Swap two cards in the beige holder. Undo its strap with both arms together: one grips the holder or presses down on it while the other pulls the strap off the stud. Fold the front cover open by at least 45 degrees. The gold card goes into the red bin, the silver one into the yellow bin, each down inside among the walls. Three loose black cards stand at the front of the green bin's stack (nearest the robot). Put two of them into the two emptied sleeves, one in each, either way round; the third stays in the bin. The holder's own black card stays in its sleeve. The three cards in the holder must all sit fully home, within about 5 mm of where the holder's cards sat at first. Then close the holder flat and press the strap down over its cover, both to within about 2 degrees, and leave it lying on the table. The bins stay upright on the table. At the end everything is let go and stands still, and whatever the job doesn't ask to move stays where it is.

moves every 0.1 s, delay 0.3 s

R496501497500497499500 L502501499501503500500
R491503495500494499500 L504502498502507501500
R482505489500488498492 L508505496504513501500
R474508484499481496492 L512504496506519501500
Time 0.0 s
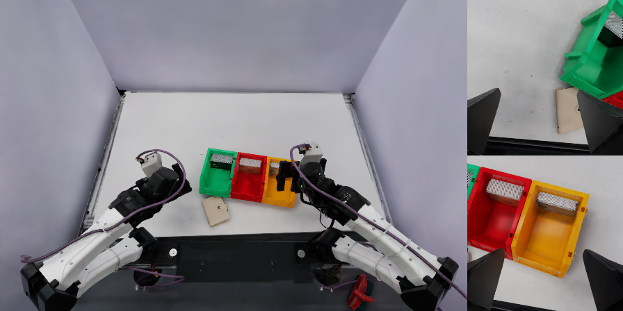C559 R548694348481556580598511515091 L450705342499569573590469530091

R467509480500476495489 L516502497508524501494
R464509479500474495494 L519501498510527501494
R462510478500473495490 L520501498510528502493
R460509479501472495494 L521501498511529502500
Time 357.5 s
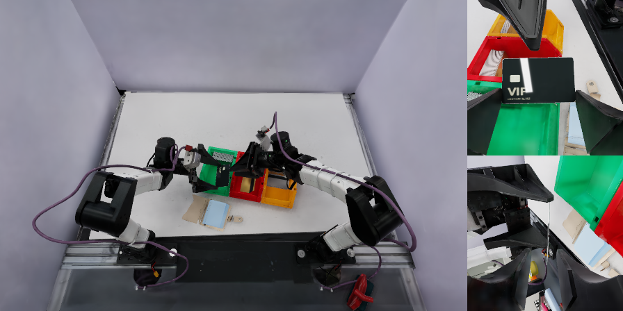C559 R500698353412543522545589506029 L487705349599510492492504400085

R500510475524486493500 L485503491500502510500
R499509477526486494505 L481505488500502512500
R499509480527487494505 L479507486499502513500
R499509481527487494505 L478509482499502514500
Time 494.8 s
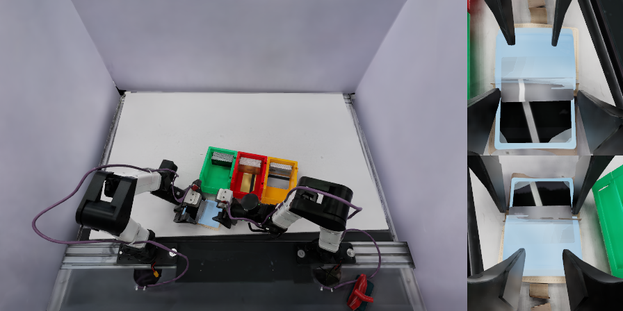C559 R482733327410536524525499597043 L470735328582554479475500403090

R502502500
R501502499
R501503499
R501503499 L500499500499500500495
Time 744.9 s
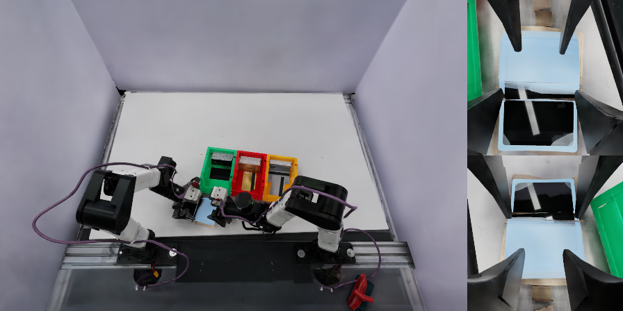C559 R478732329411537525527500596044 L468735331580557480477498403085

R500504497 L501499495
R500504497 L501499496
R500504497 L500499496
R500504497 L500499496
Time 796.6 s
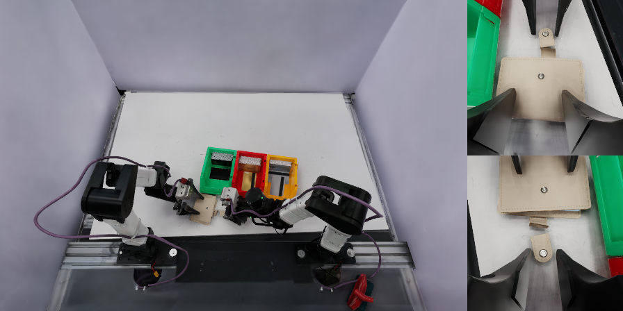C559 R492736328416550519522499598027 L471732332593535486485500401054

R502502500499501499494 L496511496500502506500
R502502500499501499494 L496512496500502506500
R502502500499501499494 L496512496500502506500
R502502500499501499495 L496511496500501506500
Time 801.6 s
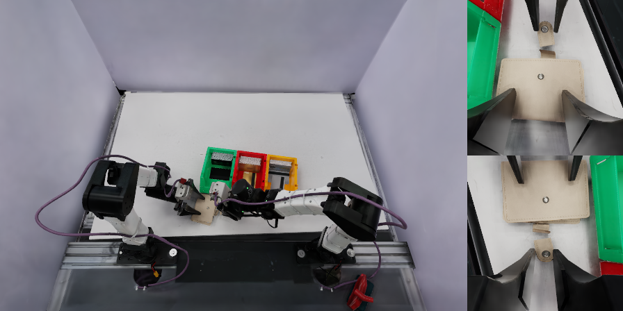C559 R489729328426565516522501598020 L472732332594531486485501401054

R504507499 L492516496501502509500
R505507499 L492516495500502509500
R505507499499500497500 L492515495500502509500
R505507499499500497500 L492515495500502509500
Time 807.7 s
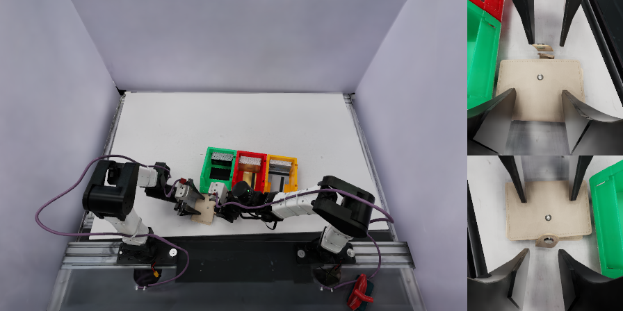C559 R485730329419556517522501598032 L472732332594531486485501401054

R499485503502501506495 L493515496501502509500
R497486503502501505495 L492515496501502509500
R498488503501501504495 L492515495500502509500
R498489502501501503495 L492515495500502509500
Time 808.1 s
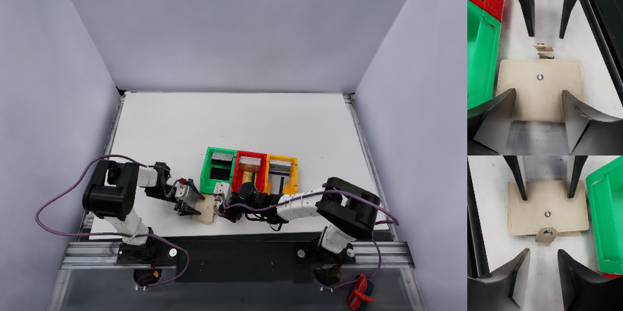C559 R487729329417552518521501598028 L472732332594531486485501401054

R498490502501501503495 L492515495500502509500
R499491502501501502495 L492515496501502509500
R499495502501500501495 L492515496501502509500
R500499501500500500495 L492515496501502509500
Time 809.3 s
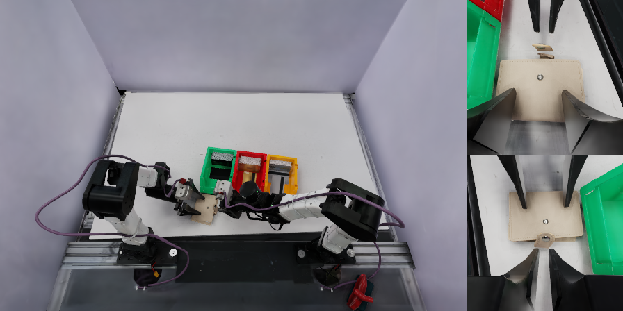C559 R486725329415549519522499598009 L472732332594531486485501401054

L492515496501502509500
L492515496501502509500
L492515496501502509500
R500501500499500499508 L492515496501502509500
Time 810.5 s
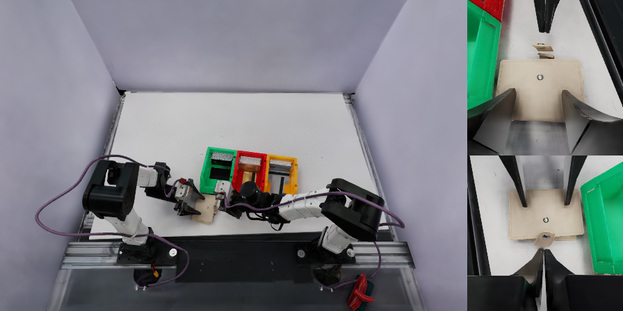C559 R487726329415550519522500598000 L472732332594531486485501401054

L492515495500502509500
L492515496501502509500
L492515496501502509500
R496502501500499501500 L492515496501502509500
R492504503500498502500 L492515496501502509500
R488505504 L492515496501502509500
R485503505501498503500 L493515496501502509500
R483499505502499504500 L493515496501502509500
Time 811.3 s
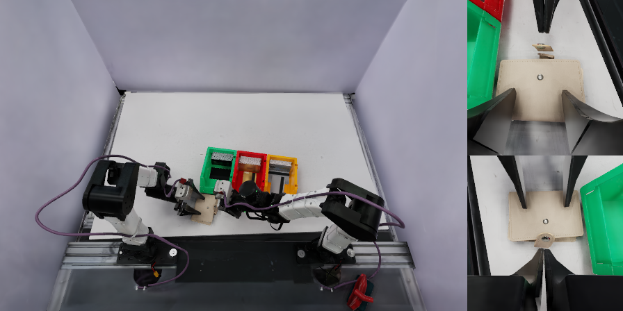C559 R486726329415550518521500598000 L472732332594531486485501401054

R482496505503499504500 L492516496501502509500
R483497504502499504500 L492515495500502509500
R485498504502500503500 L492515495500502509500
R486499504502500503500 L492515495500502509500
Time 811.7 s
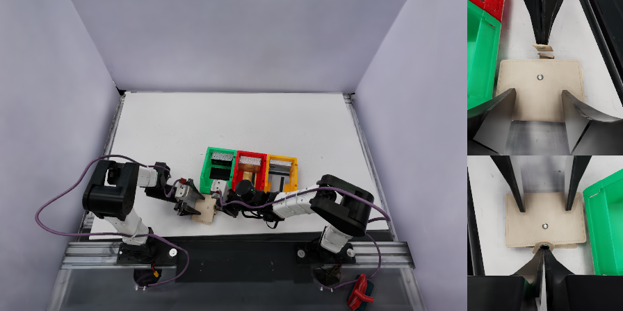C559 R483729331415550517520501598000 L472732332594531486485501401054

R486500504503500503500 L492515496501502509500
R486501504503501503500 L492515496501502509500
R487502504503501503500 L492515496501502509500
R489502503503501503500 L492515496501502509500
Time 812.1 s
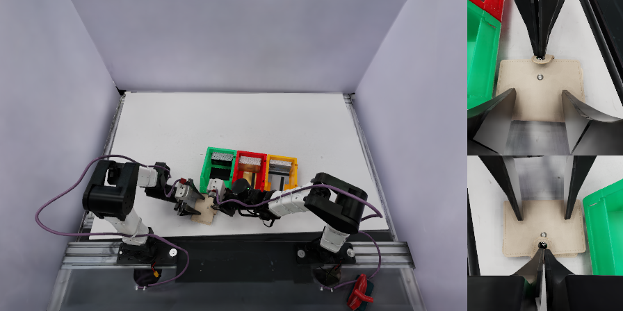C559 R480729331415550516520502598000 L472732332594531486485501401054

R491502502503501503500 L493515496501502509500
R492501501503501503500 L493515496501502509500
R493502500502500502500 L492515496500502509500
R495504499 L492515495500502509500
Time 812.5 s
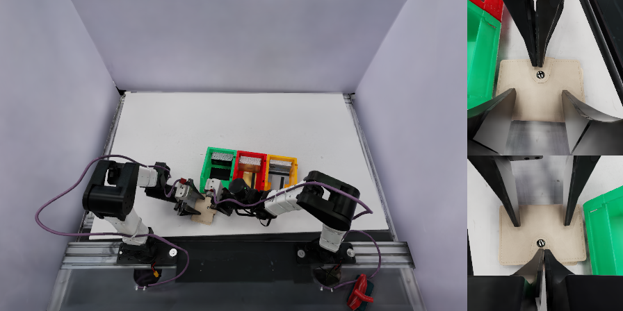C559 R478731333415550516520502598000 L472732332594531486485501401054

R496505498 L492515495500502509500
R497507498 L493515496501502509500
R498509498 L492515496501502509500
R499509498 L492515496501502509500
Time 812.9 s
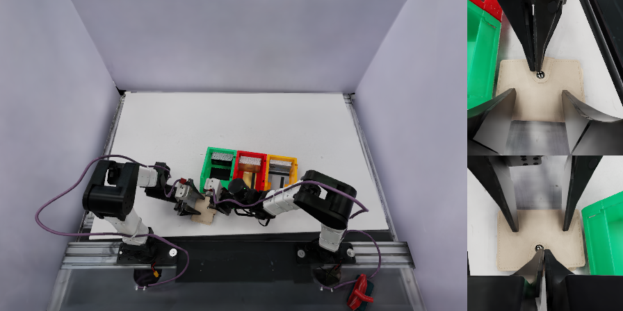C559 R477731333414548517520501598000 L472732332594531486485501401054

R500509497 L492515495500502509500
R501509497 L492515496500502509500
R502509496 L492515496501502509500
R502509496 L492515496501502509500
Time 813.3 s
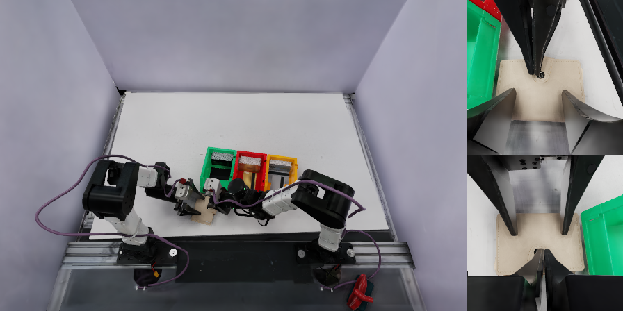C559 R476731334413546517519501598000 L472732332594531486485501401054

R503509496 L493515496501502509500
R503509495 L493515496501502509500
R504508496 L492515496501502509500
R504508496 L492515495500502509500
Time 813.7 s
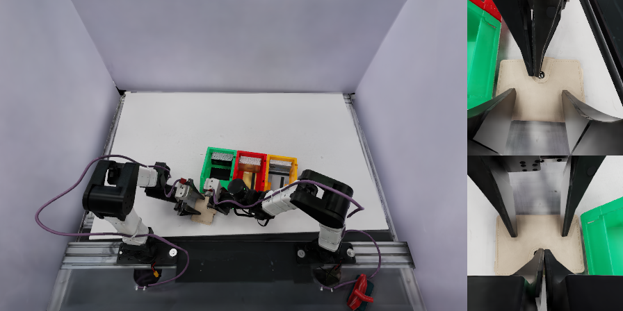C559 R475731334413545517519500598000 L472732332594531486485501401054

R505508497 L492515495500502509500
R505508497 L492515495500502509500
R504504498 L492515496501502509500
R503501498 L492515496501502509500
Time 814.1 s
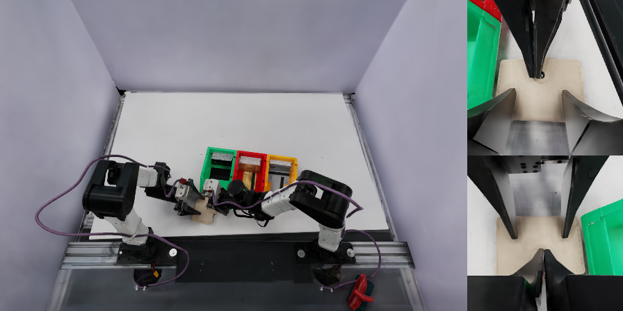C559 R475731334413545518520499598000 L472732332594531486485501401054

R502497499 L493515496501502509500
R501495499 L493515496501502509500
R503495496 L492515496501502509500
R504495494 L492515495500502509500
R505496492 L492515495500501509500
R506497492 L492515495500502509500
R507499492 L492515496500502509500
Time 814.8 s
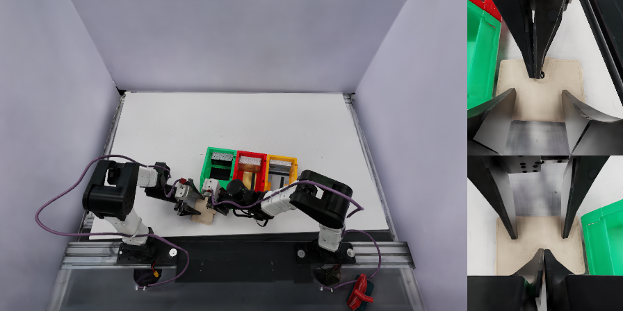C559 R475731334413546518520499598000 L472732332594531486485501401054

R507501493 L492515495500502509500
R507503493 L493515496501502509500
R507504493 L493515496501502509500
R507506493 L492515496501502509500
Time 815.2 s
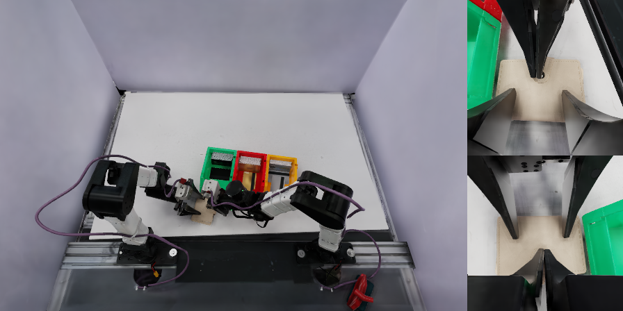C559 R475731333414546519521498598000 L472732332594531486485501401054

R508508493 L492515495500502509500
R508509493 L492515495500502509500
R508511493 L492515496500502509500
R508513493498500498500 L492515496501502509500
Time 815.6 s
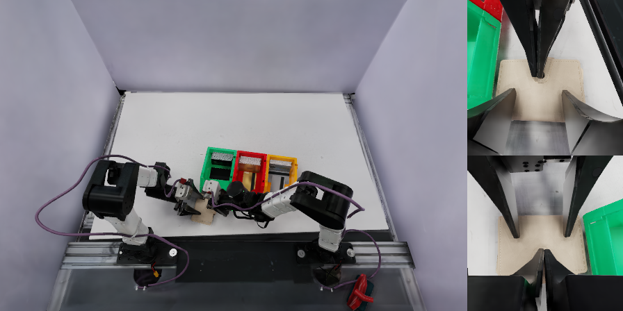C559 R475731333413546519521498598000 L472732332594531486485501401054

R509514492498500497500 L492515496501502509500
R509516492497500497500 L493515496501502509500
R510518492497499496500 L492515496501502509500
R509518492496499496500 L492515496501502509500
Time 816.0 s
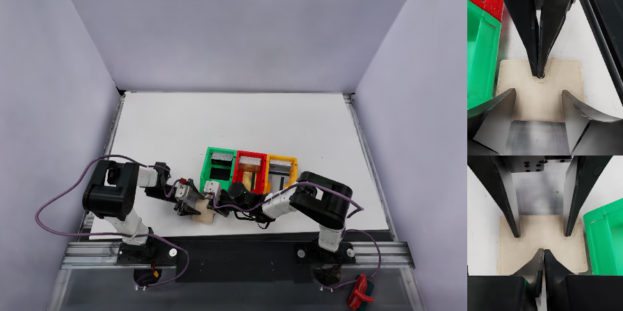C559 R475731333412544520521498598000 L472732332594531486485501401054

R509518492496499495500 L492515495500502509500
R510518492495499494500 L492515495500502509500
R511518492495499494500 L492515496501502509500
R511518492495499493500 L492515496501502509500
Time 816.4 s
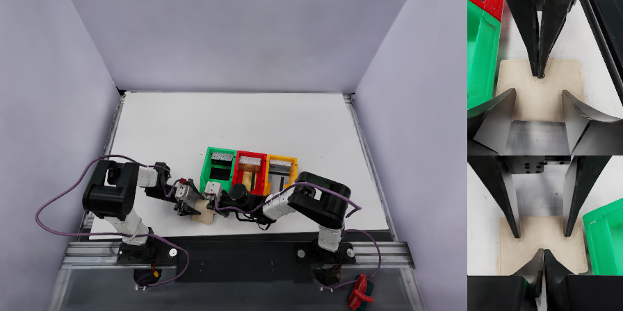C559 R475731333411541521521497598000 L472732332594531486485501401054

R511518492495499493500 L493515496501502509500
R511518492495499493500 L493515496501502509500
R511518492495499493500 L492515496501502509500
R511518492495499493500 L492515495500502509500
R511518492495499493500 L492515495500502509500
R511520491495499493500 L492515495500502509500
R512522490495499493500 L492515496501502509500
R513524490495499493500 L492515496501502509500
R514526489495499493500 L493515496501502509500
R515528488495499493500 L492515496501502509500
R515530488495499492500 L492515496500502509500
R516532487494499491500 L492515495500502509500
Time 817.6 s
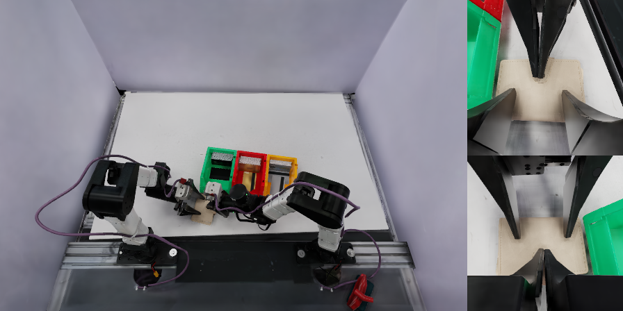C559 R475731333411540521521496598000 L472732332594531486485501401054

R516533487494499491500 L493515495500502509500
R516533487494499490500 L492515496501502509500
R516533487493499489500 L492515496501502509500
R516533487493499488500 L492515496500502509500
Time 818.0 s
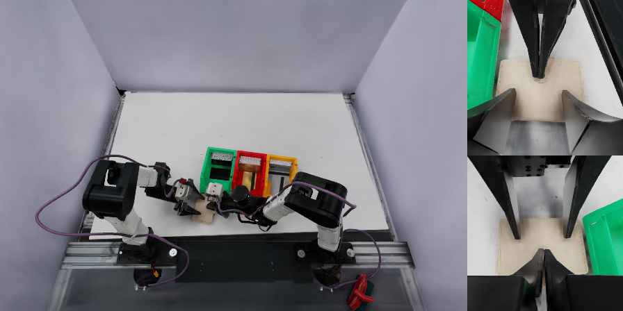C559 R475731333410537522521496598000 L472732332594531486485501401054

R516533487493499488500 L492515496501502509500
R516533487493499488500 L492515496501502509500
R516533487493499487500 L492515496501502509500
R516533487492499487500 L493515496501502509500
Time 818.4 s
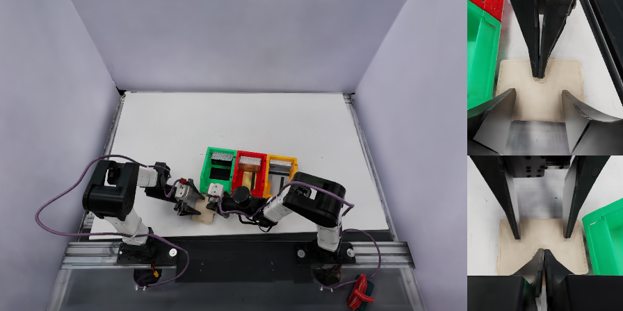C559 R475731333409535522522495598000 L472732332594531486485501401054

R516533488492499487500 L493515496501502509500
R516533487492499487500 L492515496500502509500
R516533487492499487500 L492515495500502509500
R513528489493499489490 L492515495500502509500
R511523491494499490500 L493515496501502509500
R508516494496500491500 L492515496501502509500
R505510496497500493500 L492515496501502509500
R503504498498500494500 L492515495500502509500
R501498499498500495500 L492515495500502509500
R501492499498500495500 L495511498501501507500
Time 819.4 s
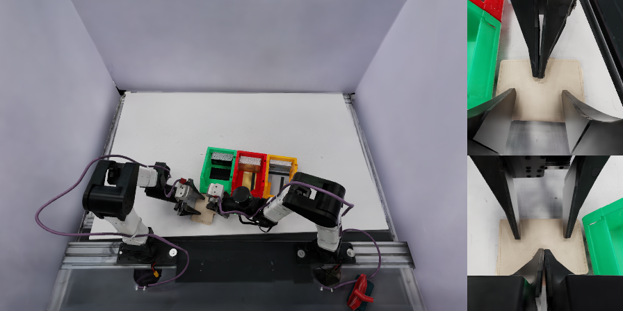C559 R475731333409535522522495597000 L472732332594531486485501401054

R503487498498500496500 L497506499501501504500
R508485497498499494514 L499500500500500502500
R513482497497499493512 L500495501500500500500
R521480497496499490534 L500488501
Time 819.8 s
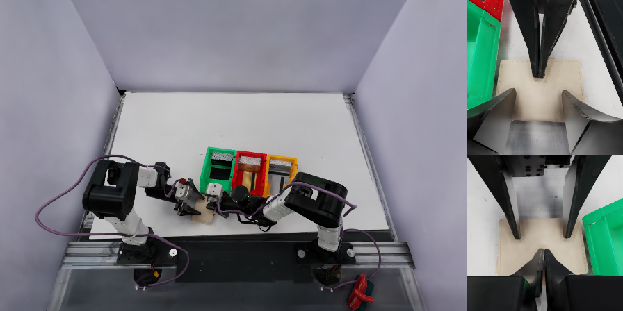C559 R475731333410538522522495597000 L472732332594531486485501401054

R527478497495499488523 L499482502
R527476499495499488531 L494479502501500505500
R524476500496498490516 L490476504501499507500
R515480503498499494511 L484477505500498510500
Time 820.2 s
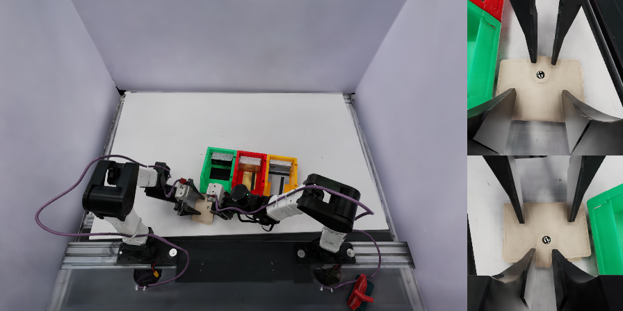C559 R480731330415550520522498598026 L472732332594532486485501401054

R508484504 L481481504499497512500
R501484505 L481485502498497512500
R496479507502499505500 L484487499498498510500
R492476509503499507500 L489488499498498506500
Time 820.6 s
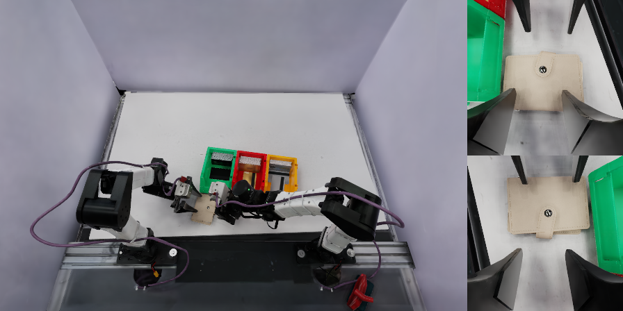C559 R488730328424563516521500598049 L467728334590543488485503401054

R491474509503499508500 L491488500498498505506
R491475509503499508500 L492487501499498504506
R493481506502499506500 L492485503500498504500
R496490503501499503500 L491485504500498504500
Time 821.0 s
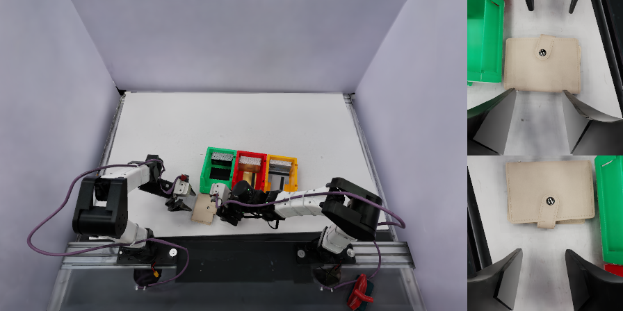C559 R490730327425564515521501598049 L463727334585551489486501401055

R498499500 L492485504500498504500
L494486503500498503500
R500502500 L497487502
R500502500 L499487502
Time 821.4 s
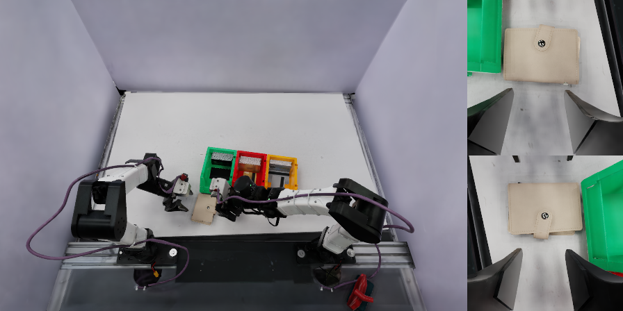C559 R487724329421559516520500598049 L460727334581557489487500401060

L501488502499498498500
L501487502499498497500
L502487503499498497500
L502488502499498497500
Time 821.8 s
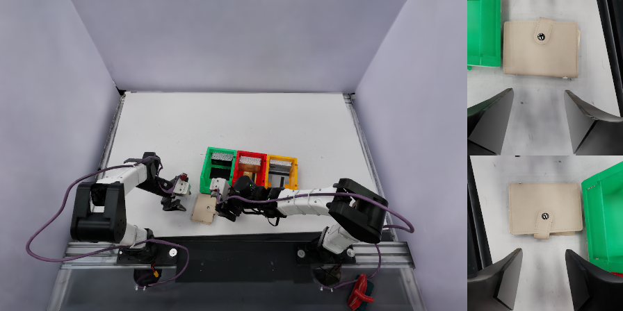C559 R487724329421559516520500598049 L459727334579560489486500401060

L503491500500499497500
L503495499499499497500
L503496499499499497500
L503498500
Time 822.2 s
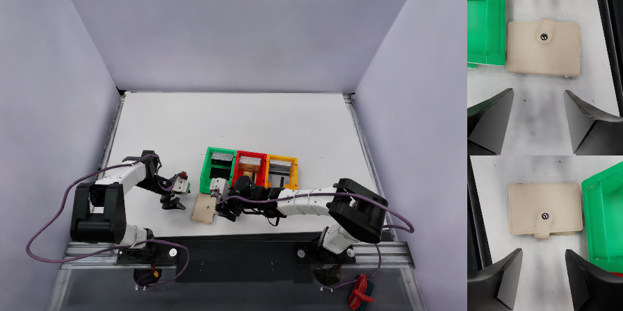C559 R487724329421559516520500598049 L459724335579560490487500401060

L503499501
L502500501
hold
hold
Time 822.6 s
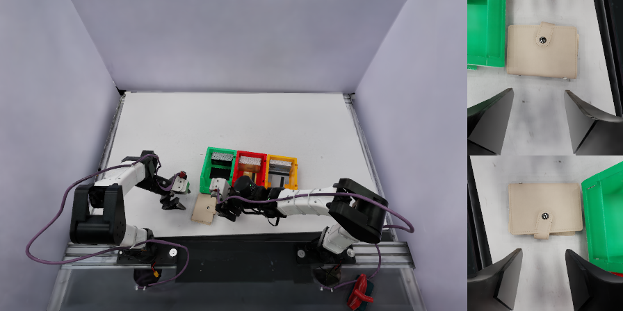C559 R487724329421559516520500598049 L459723334581558490488500401060

hold
hold
hold
R502495500500500499500 L497498501501500502500
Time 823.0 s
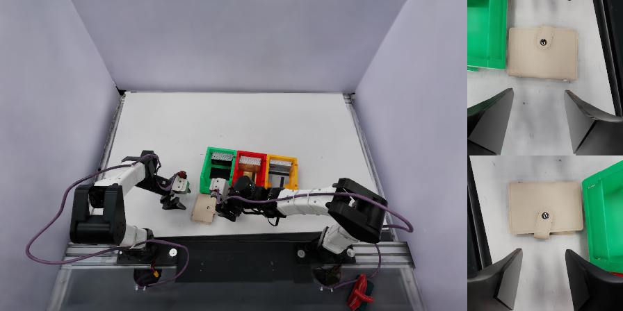C559 R487725329421560516520500598049 L459723334581557490488500401060

R504491500500500497500 L495494502501499503500
R509482499499500494510 L489486503501499506507
R514474497499500491510 L484479503501498509507
R521464496498500488516 L477472501500497512511
R527460495498500485510 L473470496499497515507
R531465493497500482514 L471472493497497517509
R536472491496500480508 L471474491496497517505
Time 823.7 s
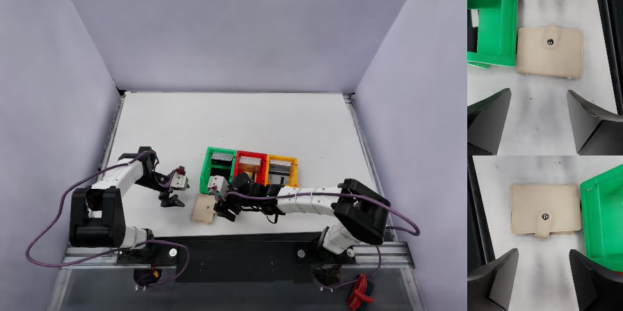C559 R487719329423562515519501598060 L458718337580559494490503401067

R536484491495501481509 L475481489495498515506
R535489491496501482505 L477486488494498514500
R529497493497501486500 L483494488495499511500
R523499495498501490500 L487498489495500508500
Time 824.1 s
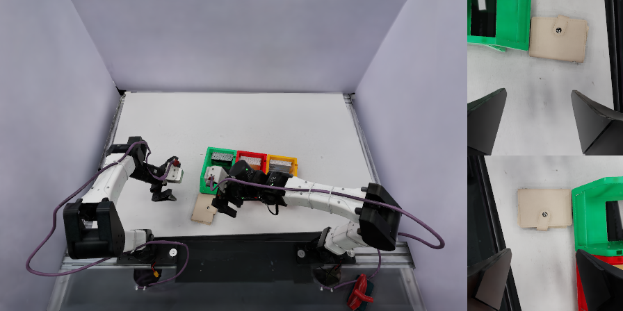C559 R490705329428568513518500598075 L452708340574567499494505400077

R518501496499500493500 L490501490496500507500
R514500498500500496500 L491501493497500506500
R511498499 L492501494499500505500
R509497500 L493500495499501505500
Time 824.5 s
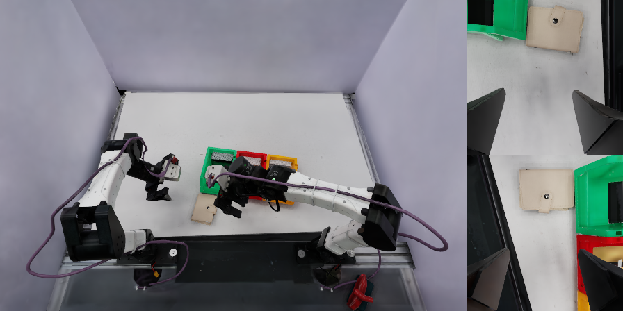C559 R495703327437577511519502598079 L449705338570571498496501400079

R508497499 L494500496499501504500
R506498499 L496500497500501503500
R504500500 L498501499
R502502500
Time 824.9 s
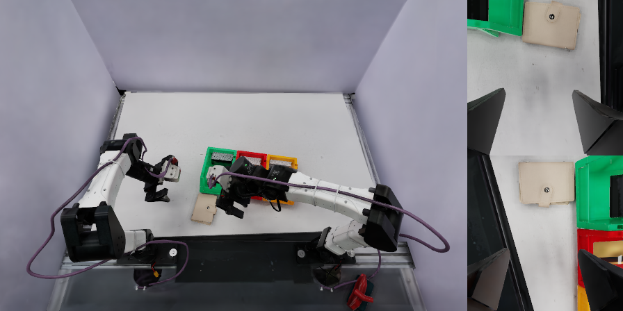C559 R497703327438577511519501598079 L447705337568574497496500400079

R501502500
hold
hold
hold
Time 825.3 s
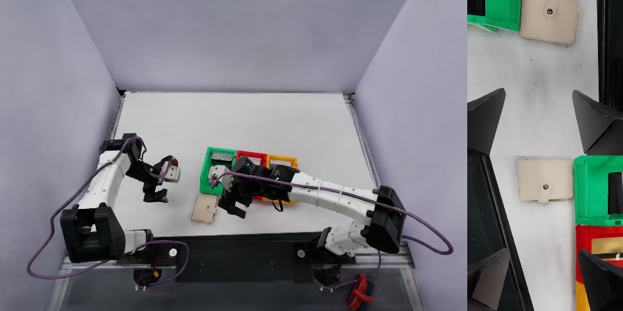C559 R498702327438578512519500598079 L447705337566575497495500400079

hold
hold
hold
hold
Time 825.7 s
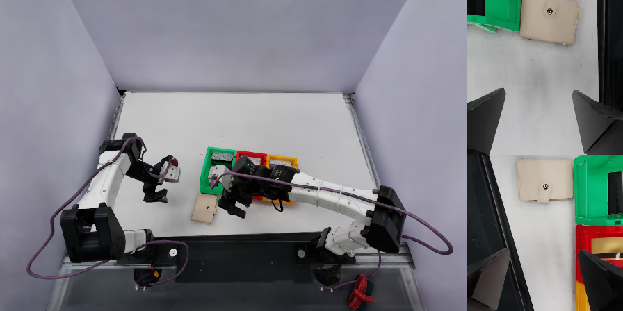C559 R498702327438578512519500598079 L447705337566575497495500400079

hold
hold
hold
hold
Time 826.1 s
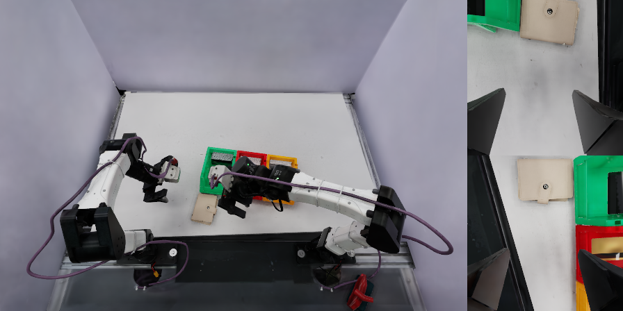C559 R498702327438578512519500598079 L447705337566575497495500400079

hold
hold
hold
hold
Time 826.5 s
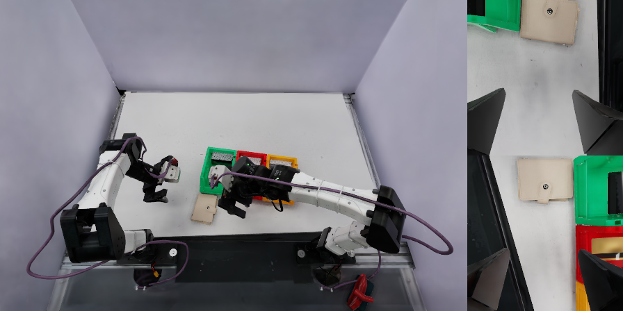C559 R498702327438578512519500598079 L447705337566575497495500400079

done
